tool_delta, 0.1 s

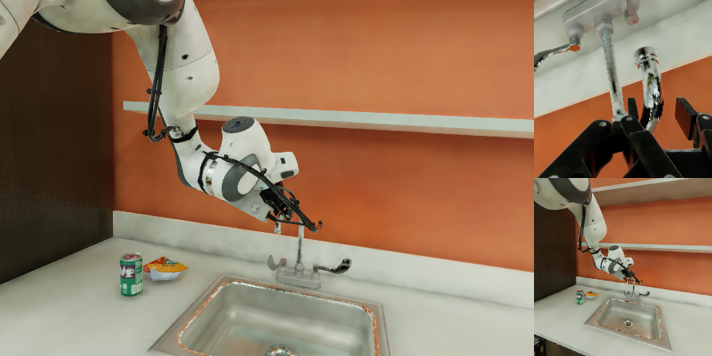R 58 241 856, 35 72 60, -77 -14 62, 37. Camera 459, 1 16 99, 100 -6 0

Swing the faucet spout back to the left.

R504523519498502516499
